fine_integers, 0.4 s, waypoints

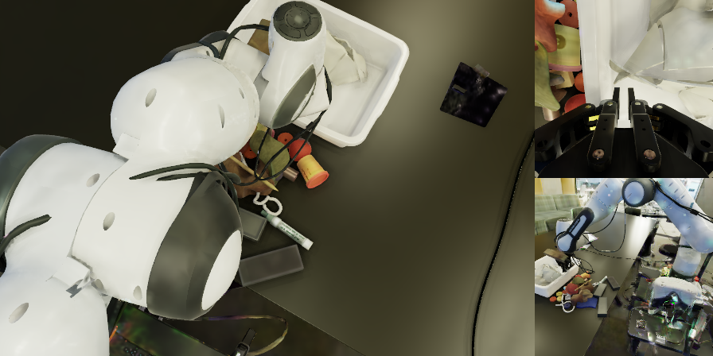R 705 47 93, 12 0 -99, 99 -1 12, 12. Camera 286 -114 1029, 25 14 -96, 48 -88 0
70496,4674,9323,21724,21469,1404,1214

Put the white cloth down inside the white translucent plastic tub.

69069,4745,9699,21773,21548,1336,1239
